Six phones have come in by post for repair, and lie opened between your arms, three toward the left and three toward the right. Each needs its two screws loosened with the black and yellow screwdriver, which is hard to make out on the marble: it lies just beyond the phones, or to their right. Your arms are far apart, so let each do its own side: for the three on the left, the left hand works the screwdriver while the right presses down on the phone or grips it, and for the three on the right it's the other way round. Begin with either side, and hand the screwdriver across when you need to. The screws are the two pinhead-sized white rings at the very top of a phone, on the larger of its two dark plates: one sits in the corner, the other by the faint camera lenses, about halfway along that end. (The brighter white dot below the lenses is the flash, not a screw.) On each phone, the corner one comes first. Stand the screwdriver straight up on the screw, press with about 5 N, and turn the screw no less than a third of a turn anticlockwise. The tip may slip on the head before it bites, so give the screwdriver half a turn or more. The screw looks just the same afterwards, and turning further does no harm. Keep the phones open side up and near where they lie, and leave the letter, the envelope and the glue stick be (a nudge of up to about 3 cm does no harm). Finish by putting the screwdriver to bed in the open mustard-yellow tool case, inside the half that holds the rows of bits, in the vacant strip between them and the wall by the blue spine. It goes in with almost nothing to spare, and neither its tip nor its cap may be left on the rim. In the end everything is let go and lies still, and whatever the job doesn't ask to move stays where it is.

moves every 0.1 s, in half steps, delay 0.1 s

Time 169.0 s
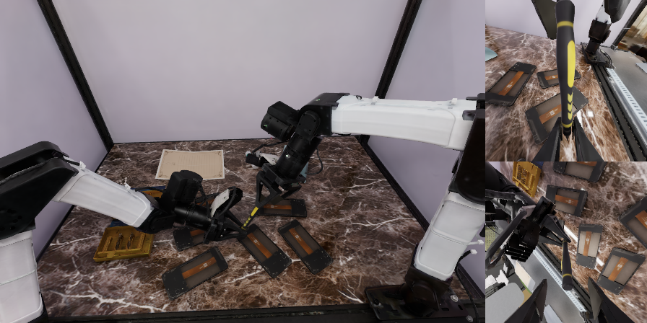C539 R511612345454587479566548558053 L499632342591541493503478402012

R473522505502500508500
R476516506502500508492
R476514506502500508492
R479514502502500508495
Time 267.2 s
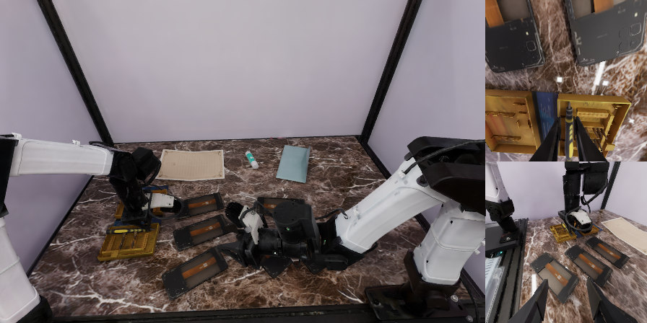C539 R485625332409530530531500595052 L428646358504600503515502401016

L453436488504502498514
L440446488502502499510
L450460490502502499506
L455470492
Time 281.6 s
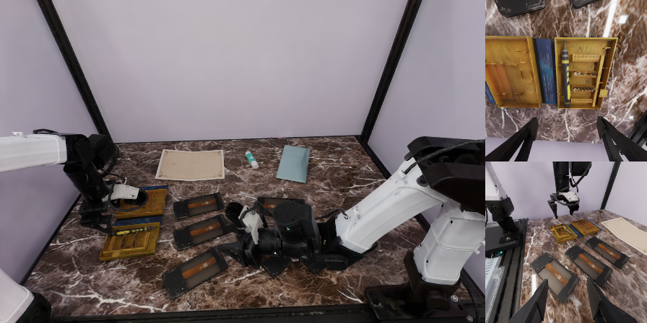C539 R485625332409530530531500595052 L408635354504600501514500401080

L514464509
L515460512
L515460515
L509464513
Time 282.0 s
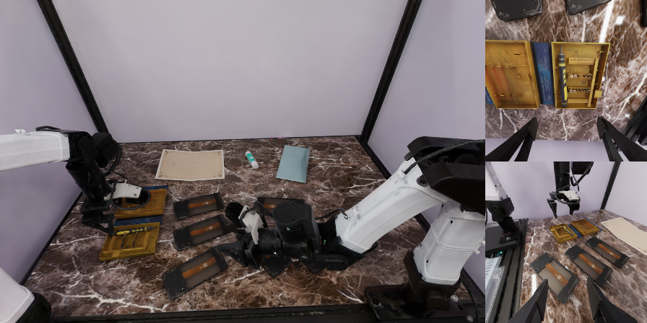C539 R485625332409530530531500595052 L410633354504600499514498401080

L504470512
L501472511
L502472512
L502472512
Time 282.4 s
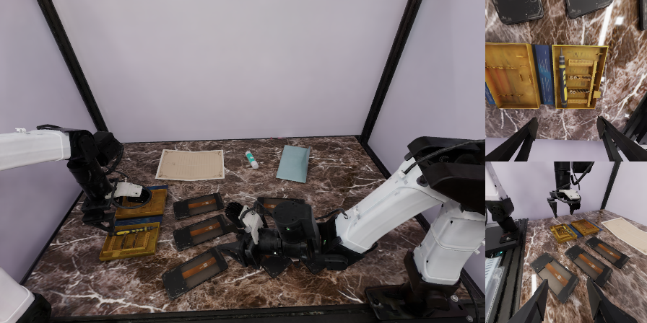C539 R485625332409530530531500595052 L411633354504600498515498401080

L502474512
L500480509
L499488503
L498492501
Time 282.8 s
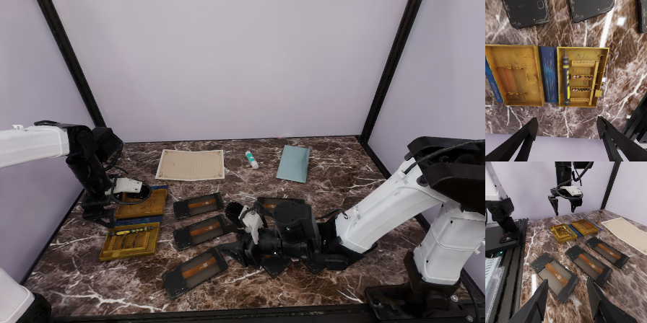C539 R485625332409530530531500595052 L411631355504600500515499401080

L500494500
L499494503
L499494503
hold
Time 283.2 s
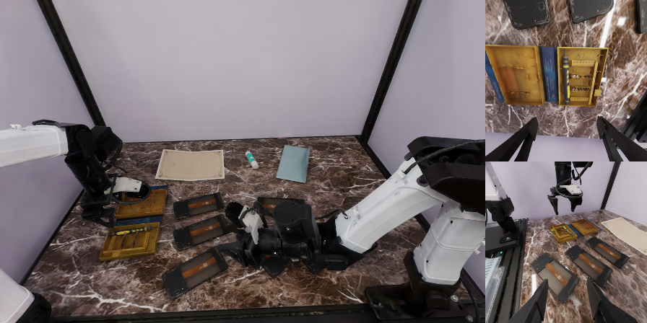C539 R485625332409530530531500595052 L411630355504600501515500401080

hold
hold
hold
hold
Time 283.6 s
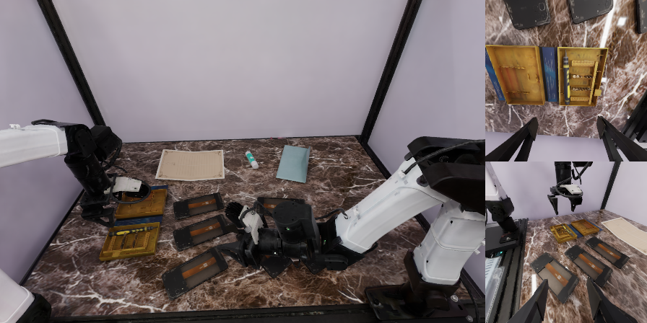C539 R485625332409530530531500595052 L411629355504600501515500401080

hold
hold
hold
hold
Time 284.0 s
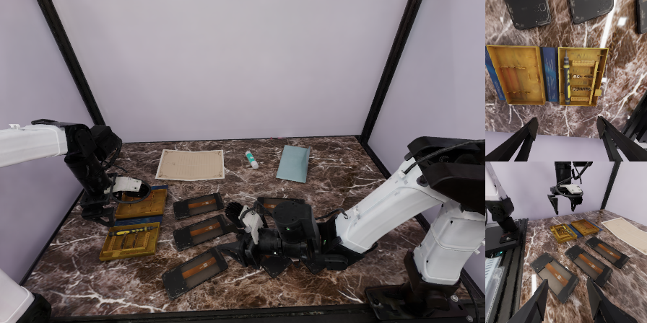C539 R485625332409530530531500595052 L411629355504600501515501401080

hold
hold
hold
hold
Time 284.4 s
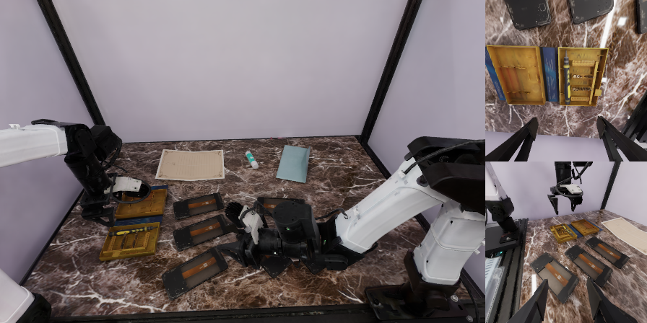C539 R485625332409530530531500595052 L411629355504600501515501401080

done
